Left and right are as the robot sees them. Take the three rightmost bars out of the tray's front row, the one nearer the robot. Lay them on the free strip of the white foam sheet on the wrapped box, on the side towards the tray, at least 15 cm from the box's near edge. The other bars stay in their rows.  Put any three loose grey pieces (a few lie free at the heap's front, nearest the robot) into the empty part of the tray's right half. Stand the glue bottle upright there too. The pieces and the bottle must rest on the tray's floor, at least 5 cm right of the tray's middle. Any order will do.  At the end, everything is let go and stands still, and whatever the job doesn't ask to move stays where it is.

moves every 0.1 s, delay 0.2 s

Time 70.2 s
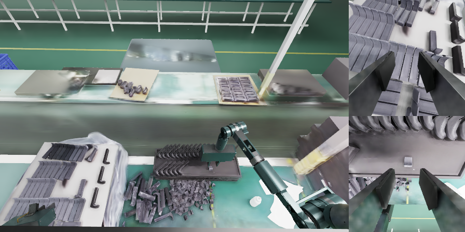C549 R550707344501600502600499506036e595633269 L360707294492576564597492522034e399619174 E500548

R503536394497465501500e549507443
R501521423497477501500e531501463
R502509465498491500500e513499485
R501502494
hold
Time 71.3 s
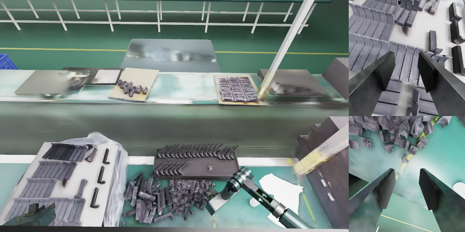C549 R553727301500600501583499555036e616638245 L360707294492576564597492521034e399619174 E500548

R499514500
R499514500
R499513499
R499513499
R499514499
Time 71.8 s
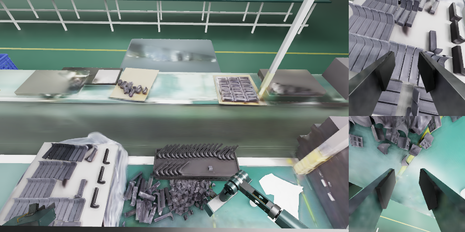C549 R553734301500600501583499555036e613639245 L360707294492576564597492521034e399619174 E500548

R499514500
R498513500
R498514499
R499514499
R499513500
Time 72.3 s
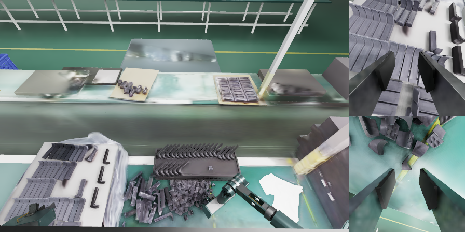C549 R552742301500600500583499556036e610639245 L360707294492576564597492521034e399619174 E500548

R499510500
R500507499
R500505500
R499504500
R499502500500499500495
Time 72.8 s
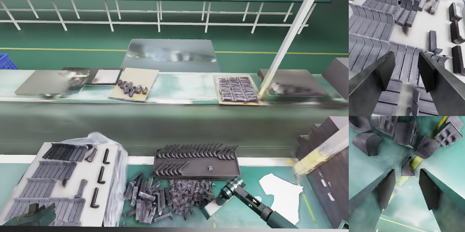C549 R552747300500600500583500556036e608640246 L360707294492576564597492521034e399619174 E500548

R500501500500499500495
R500500500500500500492
R500500500500500500492
R500500500500500500492
R501500500500500500492
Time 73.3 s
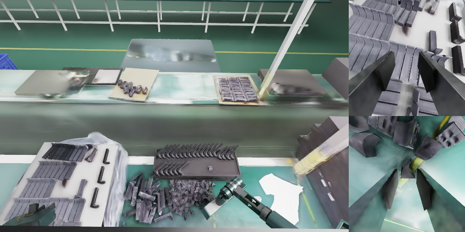C549 R551747301500600500583499556025e608640246 L360707294492576564597492521034e399619174 E500548

R500500500500500500492
R500500500500500500492
R500500500500500500492
R500500500500500500495
R500500500500500500495
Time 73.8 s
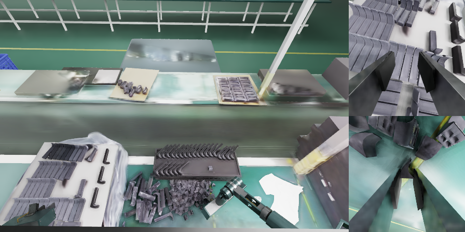C549 R551747301500600500583499556017e608640246 L360707294492576564597492521034e399619174 E500548

R500494500500500500506
R500488500
R500486500
R501486500
R500486500
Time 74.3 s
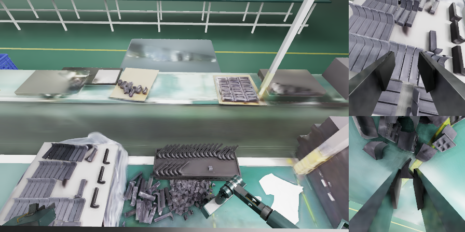C549 R551743302500600501583499556017e609640246 L360707294492576564597492521034e399619174 E500548

R500486500
R500490500
R500490500
R500487500
R500486500
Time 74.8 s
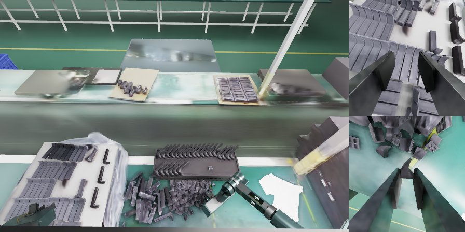C549 R551736302500600501583499556017e611639246 L360707294492576564597492521034e399619174 E500548

R500486500
R500486500
R500486500
R500490500
R500490500
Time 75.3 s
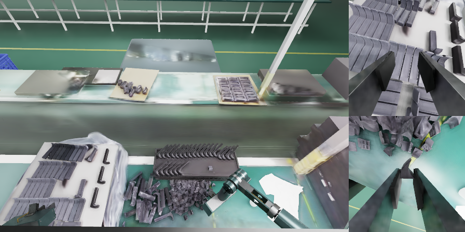C549 R551729302500600501583499556017e613639246 L360707294492576564597492521034e399619174 E500548

R500488500
R500486501
R500486501
R500486501
R500486500
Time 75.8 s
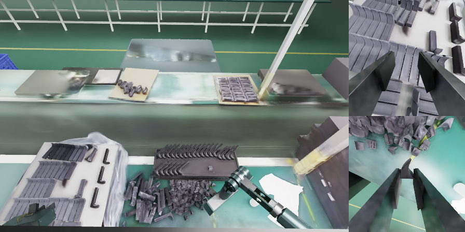C549 R551723301500600500583500556017e615639246 L360707294492576564597492521034e399619174 E500548

R500490500
R500496500
hold
hold
hold
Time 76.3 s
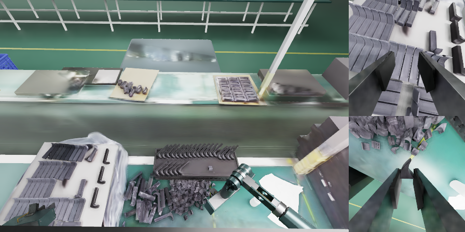C549 R551718301500600500582500557017e615638248 L360707294492576564597492521034e399619174 E500548

R504499515500505500500e497499508
R513495551501518498500e489497527
R521486585501531498500e480493547
R521476596501537500500e477488556
R516471586500534502500e479485552
R508477555500522502500e485488535
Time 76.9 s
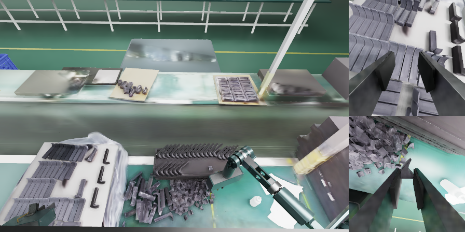C549 R558715325503600500597497526017e612636258 L360707294492576564597492521034e399619174 E500548

R502489522500509501500e494494514
R499498504
hold
hold
hold
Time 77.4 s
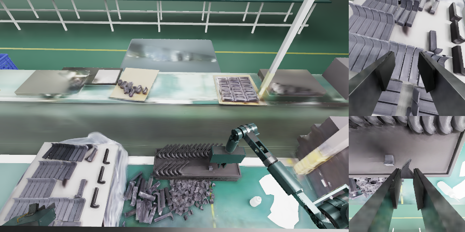C549 R561707345501600500600499499017e606632272 L360707294492576564597492521034e399619174 E500548

R500506500
R499512500
R499513499
R499513499
R499511499
R499511499500499501500
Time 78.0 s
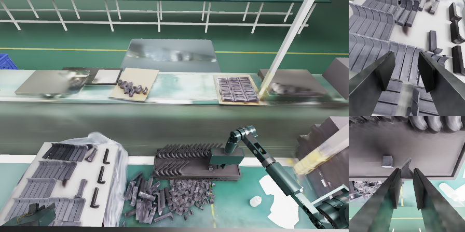C549 R561712345500600500600500499017e605632272 L360707294492576564597492521034e399619174 E500548

R498513500
R498515499
R498514499
R499511499
R500505499500500500514
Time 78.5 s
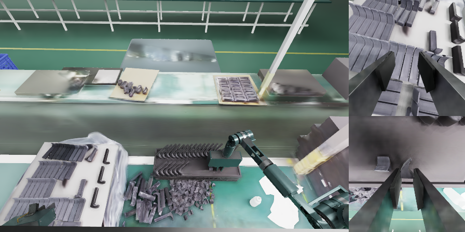C549 R560719345499600500600501500017e603633271 L360707294492576564597492521034e399619174 E500548

R500501500501500500513
hold
hold
hold
hold
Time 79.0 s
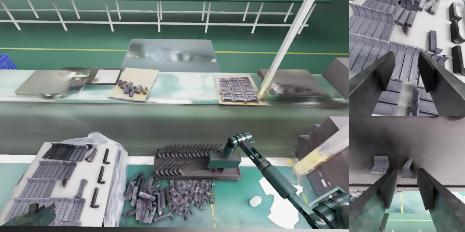C549 R560721344499600501600501500030e603633271 L360707294492576564597492521034e399619174 E500548

R500494500
R500488500
R500486500
R500486500
R500486501
R500486501
R500490500
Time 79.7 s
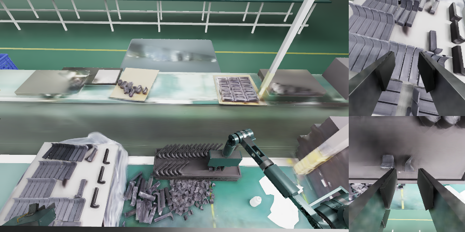C549 R559714344499600501600501500030e604633271 L360707294492576564597492521034e399619174 E500548

R500490500
R500488500
R500487501
R500486501
R500485501
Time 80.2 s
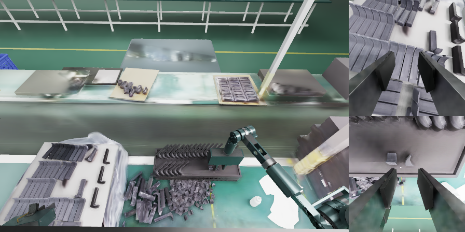C549 R559708343499600501600501500030e605633271 L360707294492576564597492521034e399619174 E500548

R500485501
R500490501
R500497500
hold
hold
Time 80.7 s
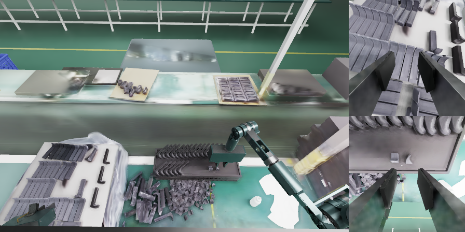C549 R559702344499600501600501500030e606632271 L360707294492576564597492521034e399619174 E500548

hold
R499500500e499500501
R498502498499502500500e499500500
R496504495499505500500e499501498
R493506492500507500500e498502496
R491509489500509499500e498502495
R490511487499511499500e497502495
R488511485500512499500e496503494
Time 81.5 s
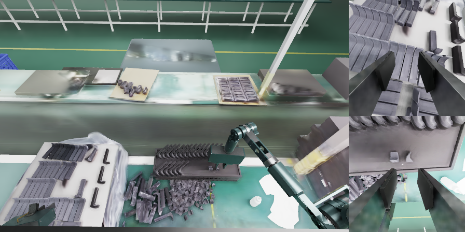C549 R557704341500600501599500489030e606633270 L360707294492576564597492521034e399619174 E500548

R487512483500514499500e497503493
R485513481499515500500e496503493
R484514480500515500500e495503492
R484514479500516499500e495503492
R483515476500517499500e495503492
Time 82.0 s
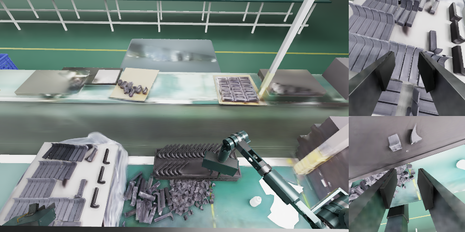C549 R551710333501600500594499465030e604634267 L360707294492576564597492521034e399619174 E500548

R482514476500518499500e495503491
R483513476500518500500e495503491
R482513475500517500500e495503491
R482513474500517500500e495503491
R482512475500517500500e495503491
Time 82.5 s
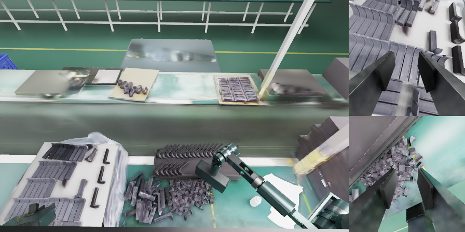C549 R541719320503600500574498432030e602636262 L360707294492576564597492521034e399619174 E500548

R483511475500516500500e495503491
R484509476500515501500e496503491
R486508477500515501500e497502492
R486508479500514500500e497502493
R487507481500512500500e496502494
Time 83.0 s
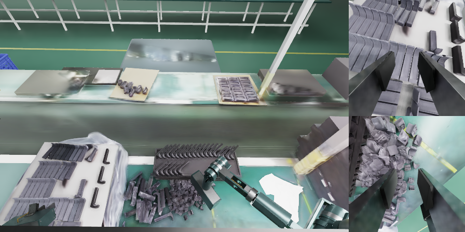C549 R533724307502600500549499413030e600638258 L360707294492576564597492521034e399619174 E500548

R488505483500510501500e498502494
R491504485500509501500e499501494
R493504488500507500500e499501496
R495503491500505500500e499501497
R496501495e500500498
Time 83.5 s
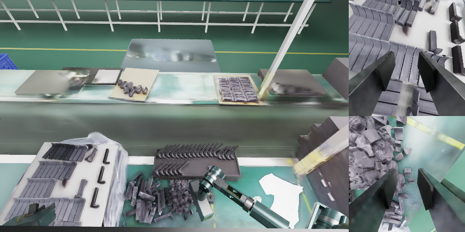C549 R527727299501600500531500405030e598638255 L360707294492576564597492521034e399619174 E500548

R498500498e500500499
hold
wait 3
R500505500
R499509501
R500510500500501500500
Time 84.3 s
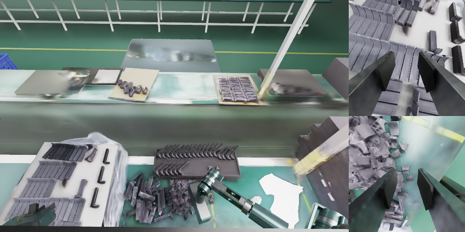C549 R526728298501600500529500404030e598639255 L360707294492576564597492521034e399619174 E500548

R500509500
R500509499
R499508500
R499505500
R499504500
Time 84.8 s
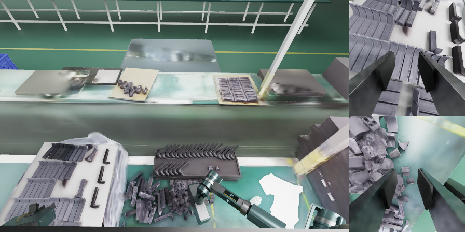C549 R526733298501600500528500404030e596639254 L360707294492576564597492521034e399619174 E500548

R500505500
R500505500
R500505500
R499504500
R500504500
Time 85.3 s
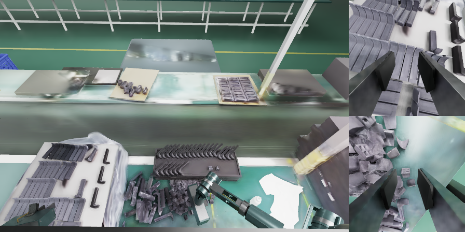C549 R526736298501600500528500404030e595639254 L360707294492576564597492521034e399619174 E500548

R500504500
R500504500501500500500
R499503500
R500504500
R500504500
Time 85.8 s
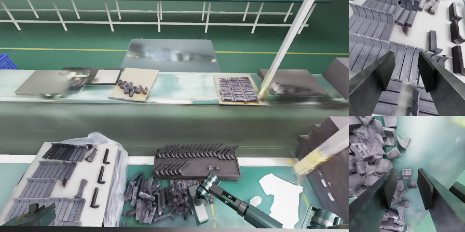C549 R526738298501600501528501404030e594639254 L360707294492576564597492521034e399619174 E500548

R500504500
R499504500
R500503500
hold
hold
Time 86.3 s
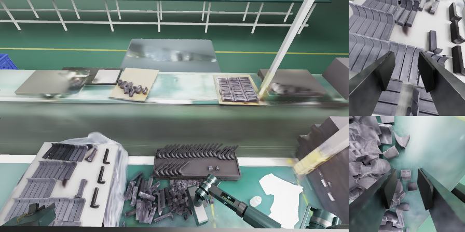C549 R526740298501600501528501404030e594639254 L360707294492576564597492521034e399619174 E500548

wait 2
R500506500
R500512501
R500514501499499501500
R500508500
R500505500
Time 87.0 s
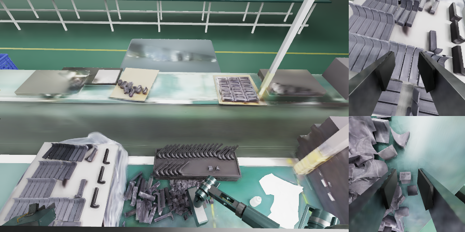C549 R526744298500600500529500404030e592639254 L360707294492576564597492521034e399619174 E500548

R500506500
R500506500
R500504500
R500502500500500500495
R500500500500500500495
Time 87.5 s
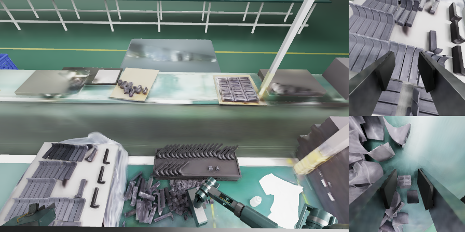C549 R526747297500600500529500404030e591638255 L360707294492576564597492521034e399619174 E500548

R500500500500500500492
R500500500500500500492
R500500500500500500492
R500500500500500500492
R500500500500500500492
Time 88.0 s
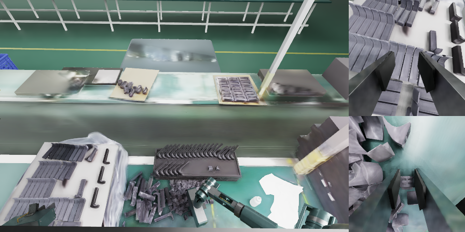C549 R526747298500600500529500404020e591638255 L360707294492576564597492521034e399619174 E500548

R500500500500500500495
R500500500500500500506
R500494500
R500488500
R500486500
